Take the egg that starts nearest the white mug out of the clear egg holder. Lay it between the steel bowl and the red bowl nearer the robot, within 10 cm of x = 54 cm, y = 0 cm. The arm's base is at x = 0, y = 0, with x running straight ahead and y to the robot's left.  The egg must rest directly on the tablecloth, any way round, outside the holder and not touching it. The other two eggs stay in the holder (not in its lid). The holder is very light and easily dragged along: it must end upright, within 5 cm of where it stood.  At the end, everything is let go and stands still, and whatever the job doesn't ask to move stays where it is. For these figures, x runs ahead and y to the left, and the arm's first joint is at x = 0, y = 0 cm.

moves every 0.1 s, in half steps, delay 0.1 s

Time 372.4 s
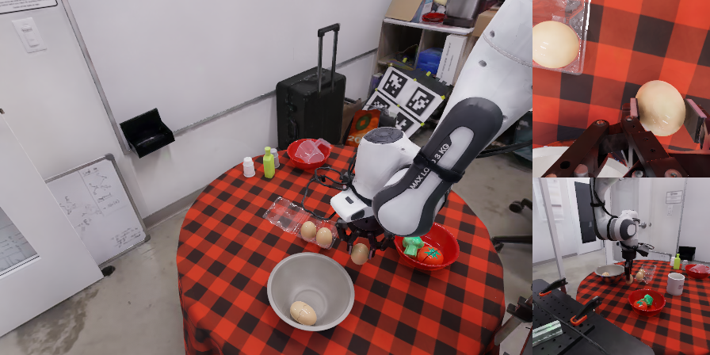C539 R551672380500600498594499465045e600512338

R519530491
R515528494
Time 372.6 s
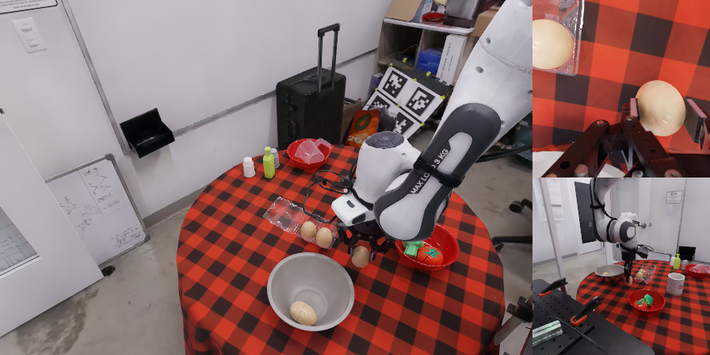C539 R552673380500600498594499465045e599513339

R514522496
R512520498
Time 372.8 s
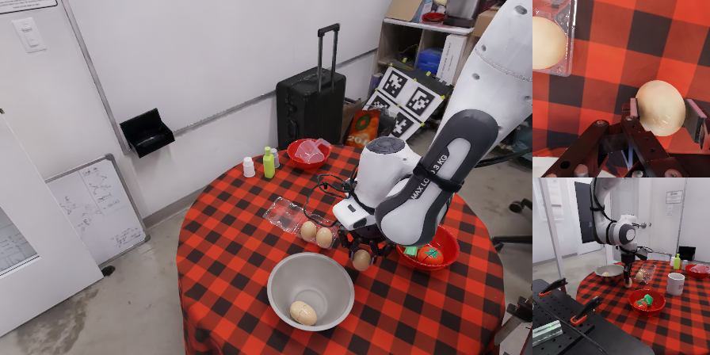C539 R552676379500600497594499465045e599514339

R510518501
R510518503
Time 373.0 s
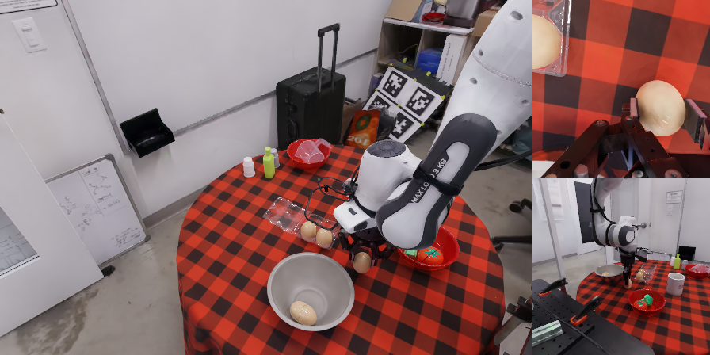C539 R553677378500600497594499465045e598515340

R508514503
R507510505
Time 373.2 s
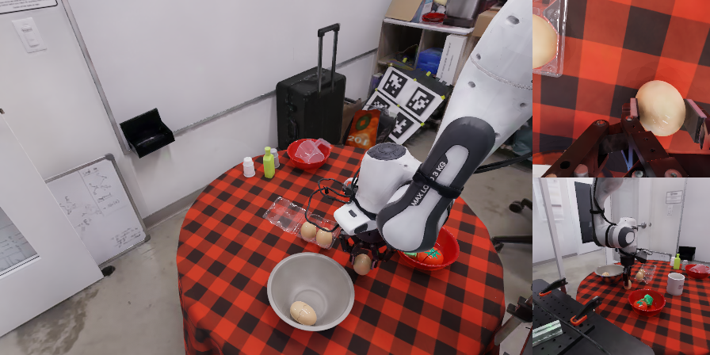C539 R553679378500600497594499465045e598516340

R507504505
R507500507
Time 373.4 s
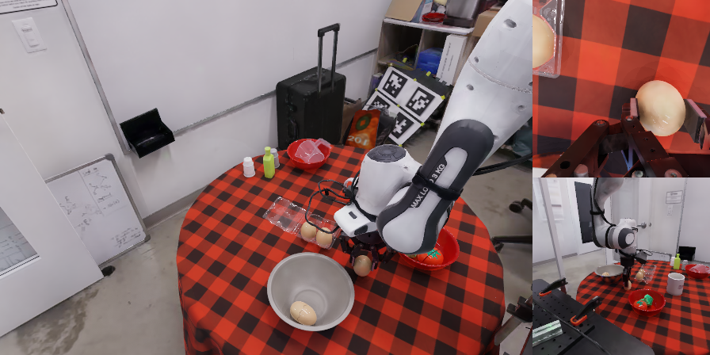C539 R553679378500600497594499465045e597517340

R507500507
R507500507
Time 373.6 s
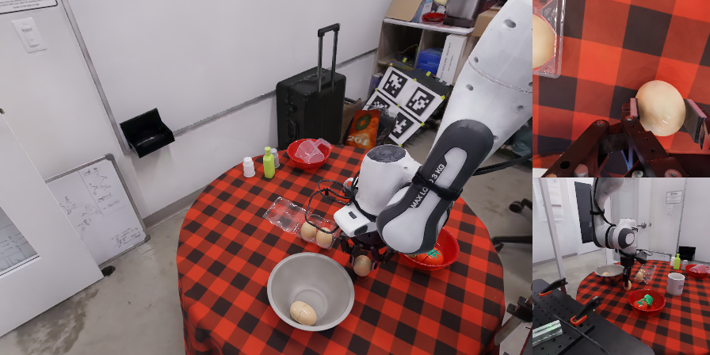C539 R553679378500600497594499465045e597517340

R506500503
R506500499
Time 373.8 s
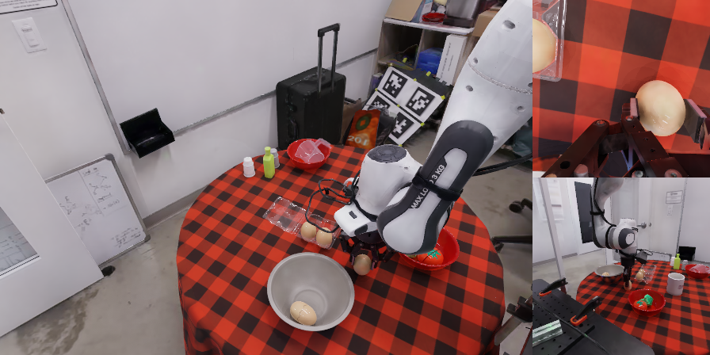C539 R553679379500600499593499464045e597517340

R506500497
R506500497
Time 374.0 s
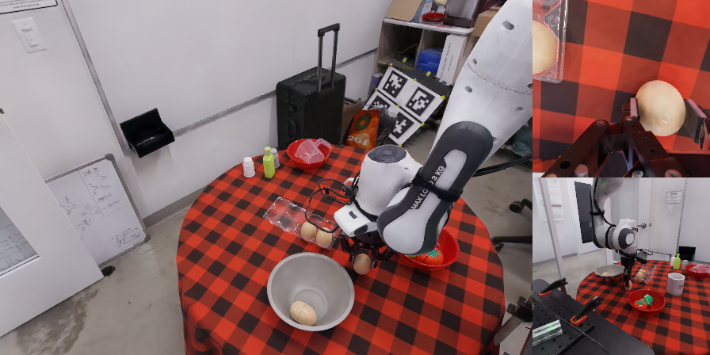C539 R553679379500600499593500464045e597517340

R506500497
R506500497
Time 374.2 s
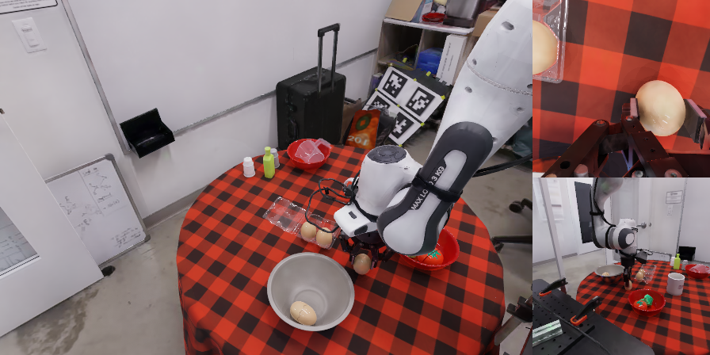C539 R553679379500600499593500464045e597517340

R505500495500500500527
R506500497500500500527
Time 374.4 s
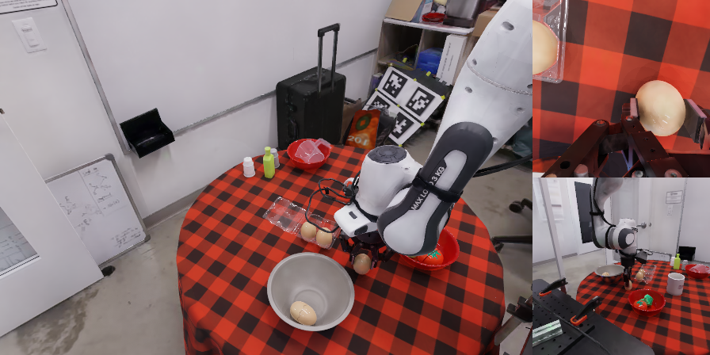C539 R553679379500600500593500464045e597517340

R505500495500500500527
R503500496500500500519
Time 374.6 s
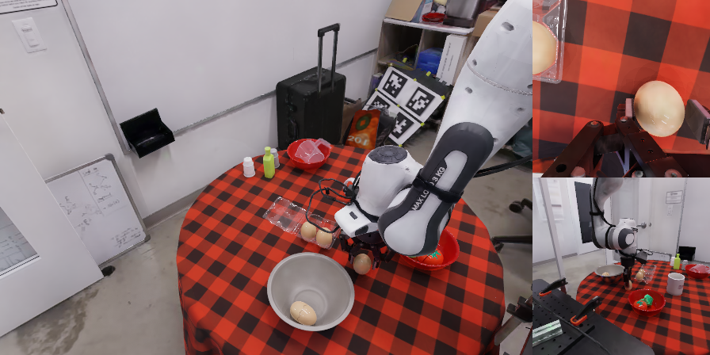C539 R554680379500600500593500464062e597517340

R501498496500500500509
hold
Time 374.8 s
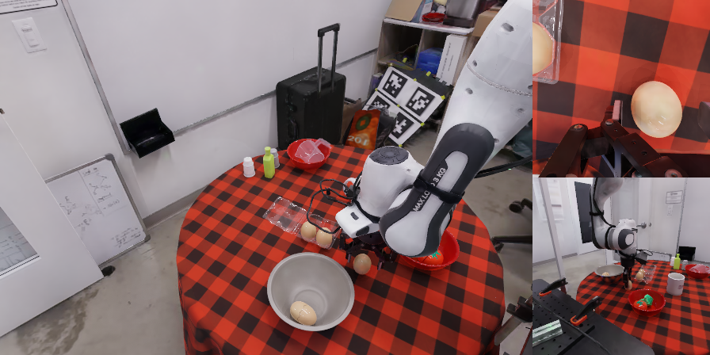C539 R554680379500600500593500464072e597517340

R498496500
R498496500
R500496500
R500496500
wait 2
R502484500
R502472498
R503444496
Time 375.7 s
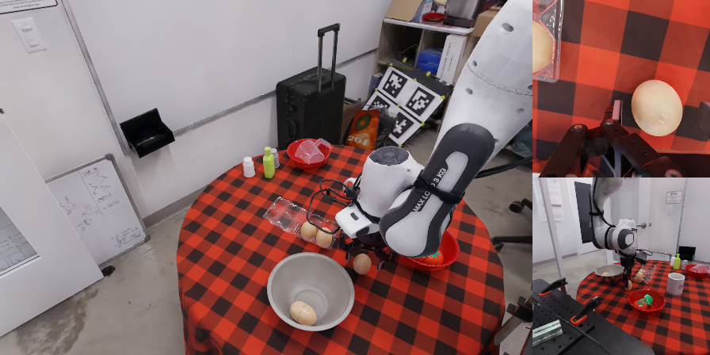C539 R553679379500600500593500464072e597516339

R507418493
R512388486
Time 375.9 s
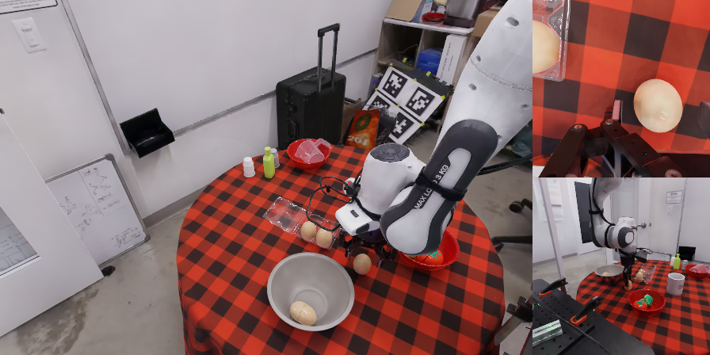C539 R553675379499600501593501464072e598513338

R518368482
R521364475
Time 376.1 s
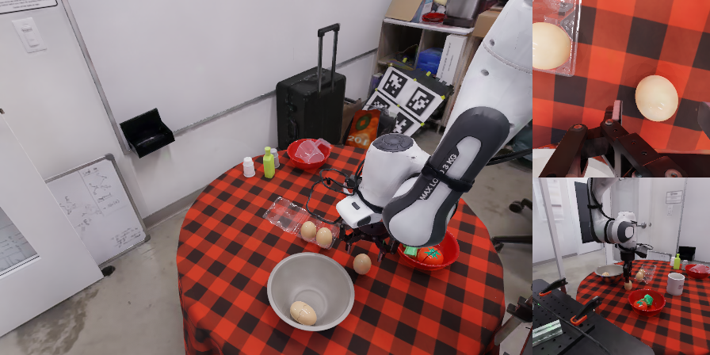C539 R553668379499600502593502465072e601508335

R525370475496502497500
R523410477496502497500
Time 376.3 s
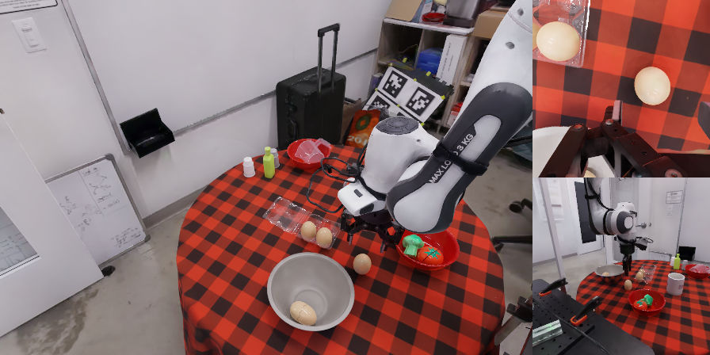C539 R553658379499600502593502464072e605501331

R522448479494500497500
R516478482494500497500
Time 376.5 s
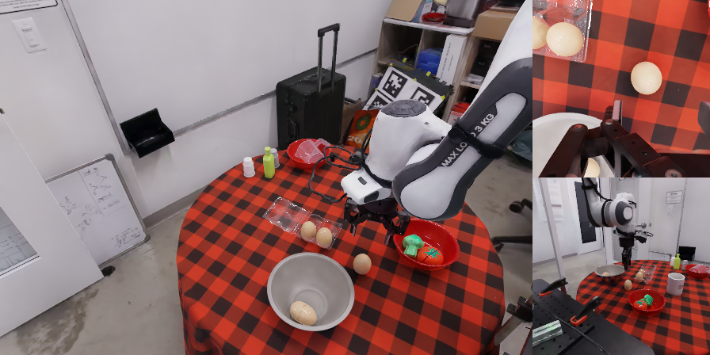C539 R554652378499600502593501464072e607497329

R512496484494500499500
R509502489494500499500
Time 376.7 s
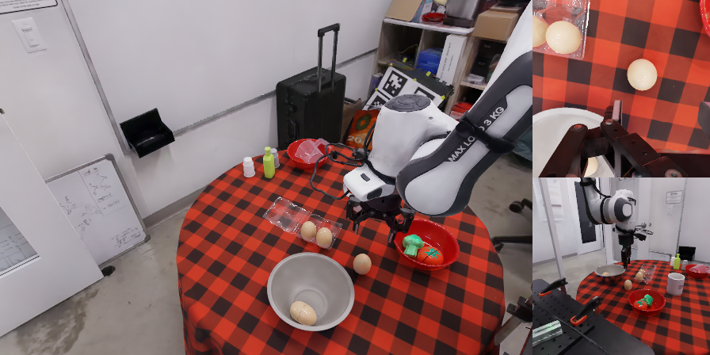C539 R555651378500600502593501464072e608496328

R505500491
R503498494
